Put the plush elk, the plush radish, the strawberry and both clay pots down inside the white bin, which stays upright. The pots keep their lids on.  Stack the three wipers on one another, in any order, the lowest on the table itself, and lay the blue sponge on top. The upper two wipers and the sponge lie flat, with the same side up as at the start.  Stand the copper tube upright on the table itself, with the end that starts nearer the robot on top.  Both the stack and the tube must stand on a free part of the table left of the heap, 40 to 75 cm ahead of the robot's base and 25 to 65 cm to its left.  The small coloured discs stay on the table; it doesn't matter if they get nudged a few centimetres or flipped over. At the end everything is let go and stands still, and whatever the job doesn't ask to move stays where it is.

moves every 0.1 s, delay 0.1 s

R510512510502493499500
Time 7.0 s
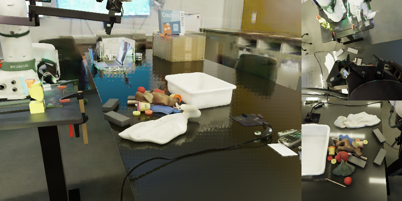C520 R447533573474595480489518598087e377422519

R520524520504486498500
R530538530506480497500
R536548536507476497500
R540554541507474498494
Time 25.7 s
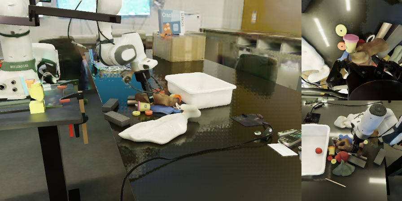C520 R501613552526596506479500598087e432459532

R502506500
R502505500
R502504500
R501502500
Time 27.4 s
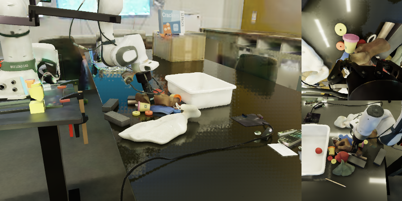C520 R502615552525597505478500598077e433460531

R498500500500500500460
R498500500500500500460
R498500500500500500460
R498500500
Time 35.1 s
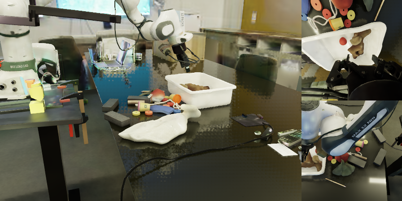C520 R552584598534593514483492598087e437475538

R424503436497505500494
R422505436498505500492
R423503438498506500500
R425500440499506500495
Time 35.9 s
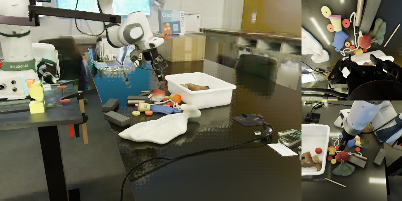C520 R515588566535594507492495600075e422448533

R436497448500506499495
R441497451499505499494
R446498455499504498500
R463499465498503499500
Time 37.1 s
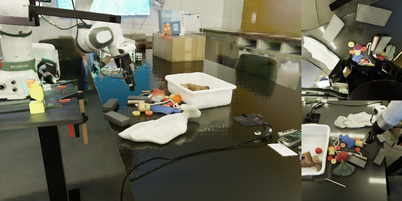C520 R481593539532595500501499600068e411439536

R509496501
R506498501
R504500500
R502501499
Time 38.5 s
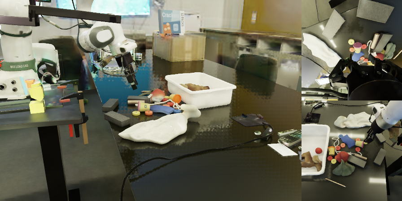C520 R484591539534594500500500600068e410440537

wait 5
R507514501500495499500
R514528501501490498500
R519546500501489499500
R522559499501489500500
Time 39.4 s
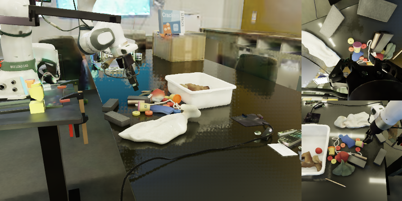C520 R486594540536593502496500600068e414443537

R521559500501495500500
R519553504502499500500
R515543507
R513534508502502500500
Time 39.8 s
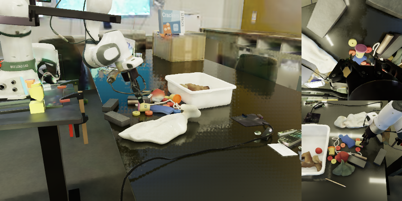C520 R491609538536593504491499600068e426456539

R512525507502503500500
R510518506502502500500
R504510504500501501500
R499503501499500502500
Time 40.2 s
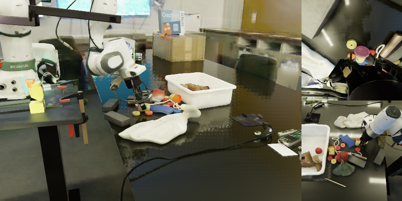C520 R494617539536593504491499600068e431464541

R497500501e499495497
R496499501
R496499501
R496499500
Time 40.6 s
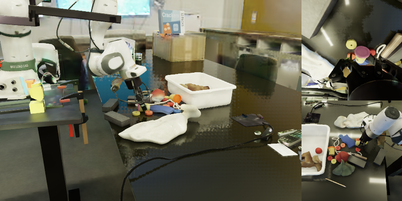C520 R494618540536593504491499600068e431465541

R496499499
R496499499
R497498499
R498496500
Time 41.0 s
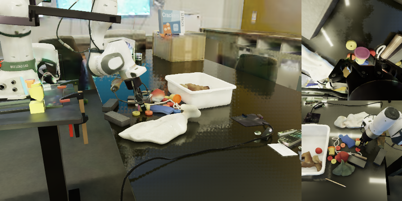C520 R493618539535594504491500600068e431465541

R499496500
R499496500
R498498500
R498499499
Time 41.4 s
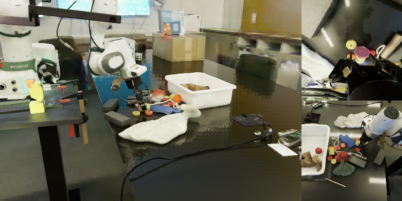C520 R494618540534594503491500600068e431464540

R497500499
R498500499
hold
hold
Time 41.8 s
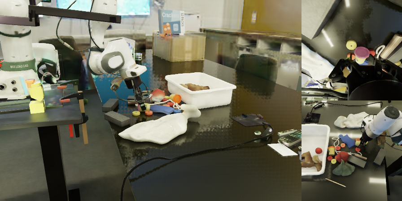C520 R493618539534594503491500600068e431463540

hold
hold
R500500500500499500460
R500500500500499500460
R500500500500500500460
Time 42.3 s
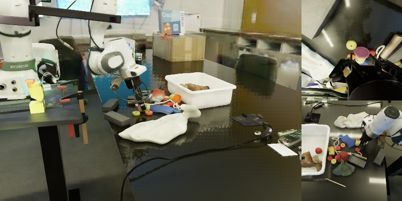C520 R493617539534594503491500600060e431463540

R500500501500500500460
R500500501500500500460
R500500501500500500460
R500500501500500500460
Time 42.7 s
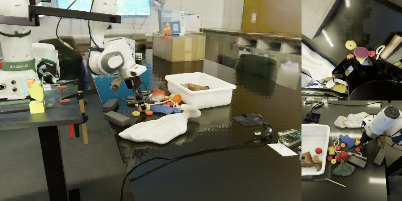C520 R493617539534594503491500600043e431463540

R500500501500500500460
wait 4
R498484498498498501490
R495467496497497503490
R495444495497497502490
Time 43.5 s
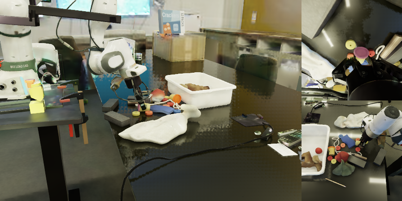C520 R493617539533594503490500600043e430461539

R495425495498498501490
R502415496498498500490
R507413499498498500490
R531433507497496498490
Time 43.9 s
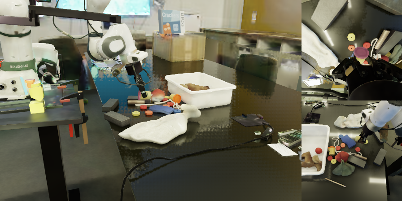C520 R494599540533594502488502599043e421448533

R554455514496494496490
R573480520495493495490
R586499524494493494490
R592510527494493494490
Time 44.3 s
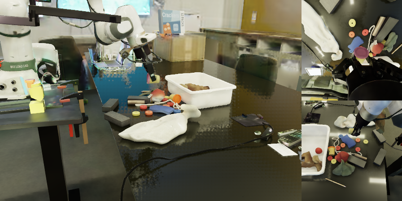C520 R507582544536593500483506598043e415439527

R595516528495492494490
R596518528495492494490
R597517527496492493490
R597515527496493493490
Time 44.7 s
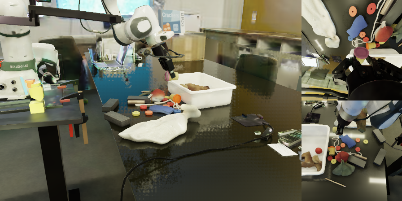C520 R531581551541591498476513596043e424449530

R596514528496493493490
R596515529496493493490
R596517530497493493490
R586536528498494493490
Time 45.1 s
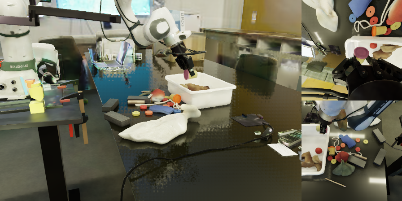C520 R556580557547588497470519594043e434463531

R577556525500495493490
R555576519501497493490
R538587514503499493490
R524578510502499494490
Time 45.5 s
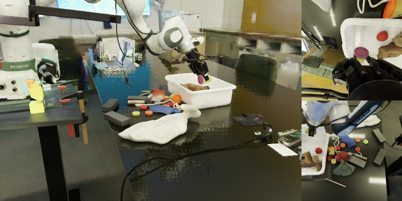C520 R573591562551586497468522592043e442484532

R518562508502499495490
R515542507501499496490
R513529506501499497490
R510524504
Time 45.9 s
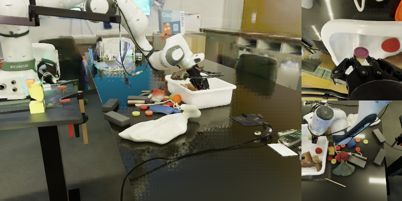C520 R576609563552585498467523592043e445503532

R507524502500499499490
R503520502
R501515503501500498490
R500511503
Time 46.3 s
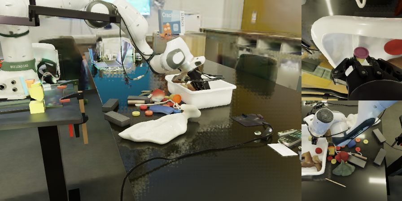C520 R577612563553585497467523591043e444508532

R501509503
R501509503
R501509503
R501509503
R501509503
R501509504
R501507504
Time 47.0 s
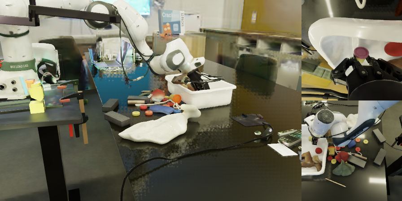C520 R577613563553585498467523592043e444509532

R501504503
R501501502
hold
R501498499
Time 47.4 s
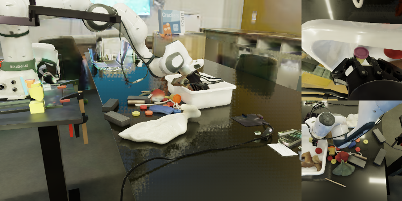C520 R577615564554584498467523592043e444512532

R500499499
R499500498
R499500499
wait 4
R499500499500500501514
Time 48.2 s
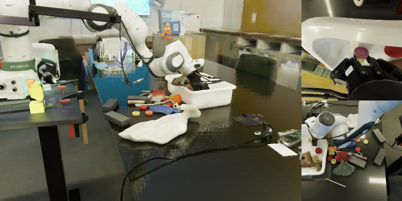C520 R577614564555584498468523592043e444512532

R499500499500500501511
R499500499500500501511
R499501499500500501506
hold
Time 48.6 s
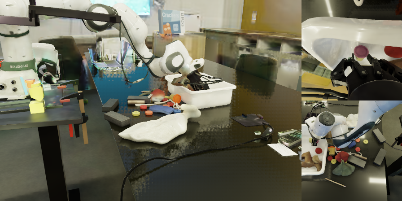C520 R577614564555584498468523592054e444512532

hold
hold
hold
hold
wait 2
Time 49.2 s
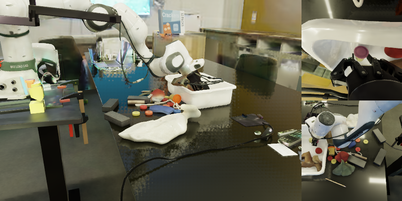C520 R577615564554584498468522592054e444512532

R498485500
R496471500500499500500
R495450499499498500500
R492434498498497501500
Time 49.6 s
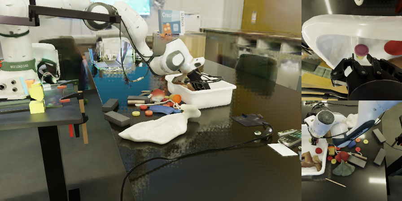C520 R578611564555584499468522592054e444508532

R482425498499495502500
R471424497501494502500
R445445496504493504505
R424466494508493505505
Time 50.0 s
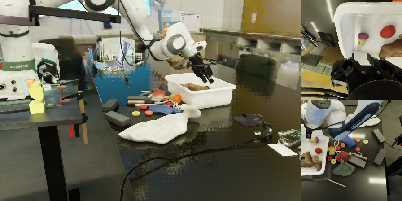C520 R578590565555583501466522591055e443490531

R406489493509492507508
R397501492510493508500
R395504492510493508508
R397501492510493507500
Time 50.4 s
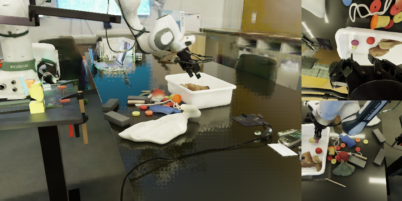C520 R557586566550586512459511591063e439469526

R404498492509494506507
R411496492508494505500
R432498494506498505505
R450500496504501506500
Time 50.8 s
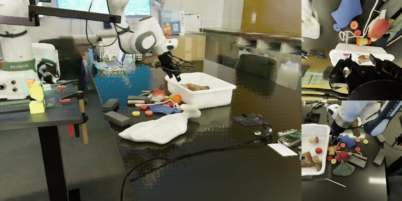C520 R532589566542588523454499589071e434458519

R471498497502502504500
R485496498502502501500
R493495497
R497494496
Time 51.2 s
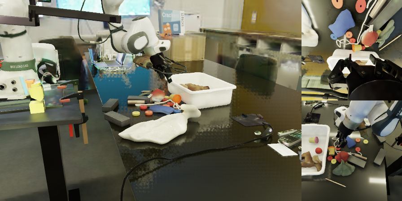C520 R523590566538589524453496588073e432455517

R498494496
R499494497
R499495497
R499496498
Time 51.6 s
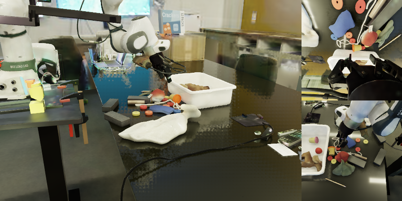C520 R523590565539589525454495589073e432454517

R499498498
hold
hold
hold
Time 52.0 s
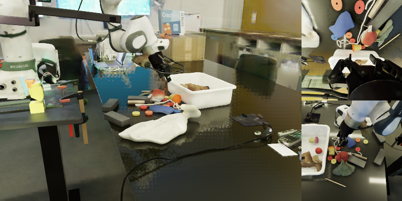C520 R522589565539588525455495589073e431453516

hold
hold
hold
hold
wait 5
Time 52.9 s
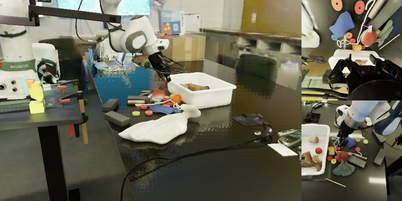C520 R522589565539589525455495589073e431453517

hold
R510514505501500499500
R518527511502501498500
R524544516
R528558520501499499500
R528561520499499500500
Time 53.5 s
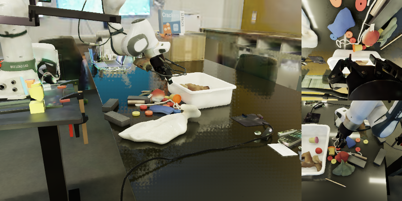C520 R525594566540588525455495589073e434458519

R529559518499499501500
R526548514498499501500
R523539511
R520533508
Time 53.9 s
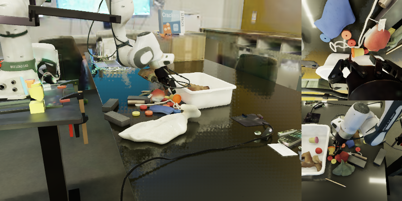C520 R530608571539589525454496589073e440471523

R518529507498500502500
R516527506
R515524506
R508517504501501501500
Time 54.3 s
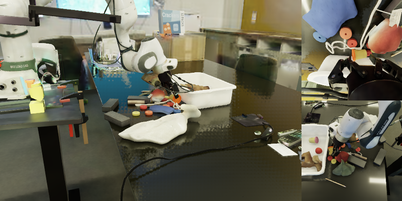C520 R534614573539589524454497589073e443478525

R502512501502502500500
R499508500
R500506500
R500506500
